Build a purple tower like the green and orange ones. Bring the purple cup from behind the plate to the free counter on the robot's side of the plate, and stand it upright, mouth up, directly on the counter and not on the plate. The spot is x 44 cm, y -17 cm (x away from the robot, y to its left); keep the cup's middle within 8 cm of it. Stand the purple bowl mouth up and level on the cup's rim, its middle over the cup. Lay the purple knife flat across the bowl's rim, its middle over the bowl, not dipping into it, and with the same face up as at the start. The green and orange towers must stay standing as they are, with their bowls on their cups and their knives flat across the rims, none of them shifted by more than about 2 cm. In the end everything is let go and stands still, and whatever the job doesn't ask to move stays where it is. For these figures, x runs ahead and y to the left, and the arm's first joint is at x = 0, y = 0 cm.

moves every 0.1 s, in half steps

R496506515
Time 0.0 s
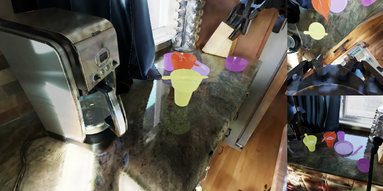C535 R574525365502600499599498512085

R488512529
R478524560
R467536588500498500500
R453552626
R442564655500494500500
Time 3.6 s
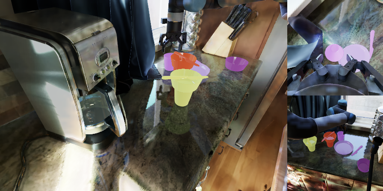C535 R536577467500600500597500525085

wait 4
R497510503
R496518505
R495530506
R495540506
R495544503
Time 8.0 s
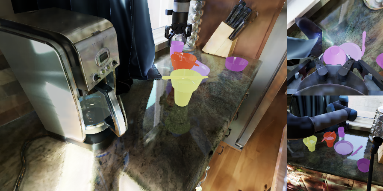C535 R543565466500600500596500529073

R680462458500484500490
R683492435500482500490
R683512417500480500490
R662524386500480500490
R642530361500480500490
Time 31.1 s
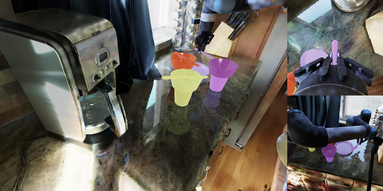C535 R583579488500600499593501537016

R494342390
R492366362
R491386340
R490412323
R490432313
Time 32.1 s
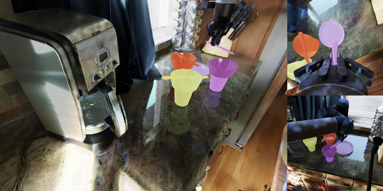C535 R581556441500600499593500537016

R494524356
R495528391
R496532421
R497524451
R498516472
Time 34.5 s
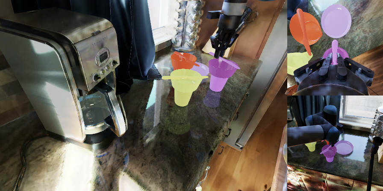C535 R580563422500600500593500537016

R503526497
R503520497
R503516497
R501512498
R501510498
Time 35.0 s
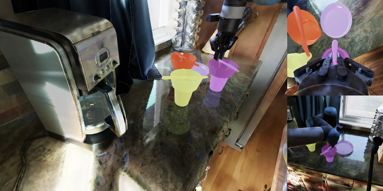C535 R580565422500600500593500537016

R501508498500500500520
R503506497500500500520
R503506497500500500520
R503504497500500500520
R501502498500500500520
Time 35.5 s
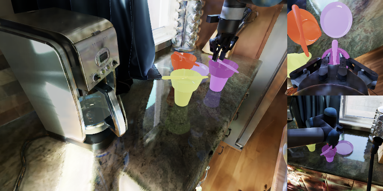C535 R580566422500600500593500537033

R501500498500500500505
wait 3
R500486500
R500476500
R500454500
R500434503
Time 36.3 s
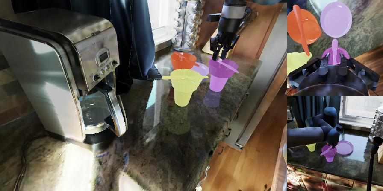C535 R580564421500600500593500537036

R500408503500500500540
R500390503500500500540
R500386503500500500540
R499386502500500500540
R499404502501500498540
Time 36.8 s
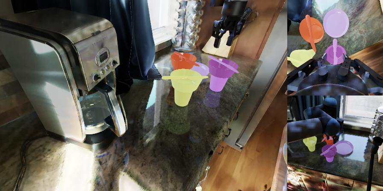C535 R580550421500600499593500537066

R499420502501500498527
R499444502503500500512
R499464502502500501509
R499478502502500501507
R499486502
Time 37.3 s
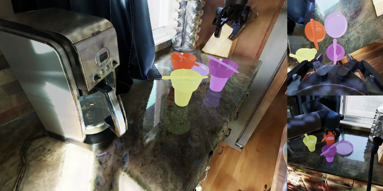C535 R580542421500600500593500537085

R499492502
R497494503
R499494502
R499496502
hold
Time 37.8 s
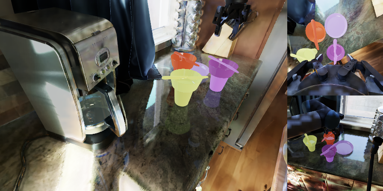C535 R580541421500600500593500537085

hold
hold
hold
hold
hold
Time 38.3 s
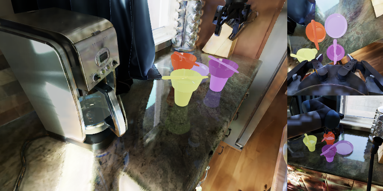C535 R580541422500600500593500537085

hold
hold
hold
hold
hold
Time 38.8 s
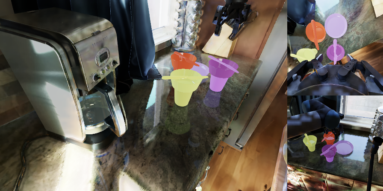C535 R580541422500600500593500537085

hold
hold
hold
hold
hold
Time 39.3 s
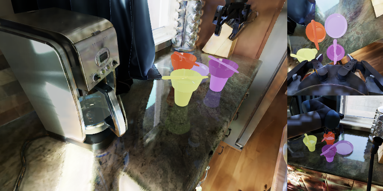C535 R580541422500600500593500537085

done
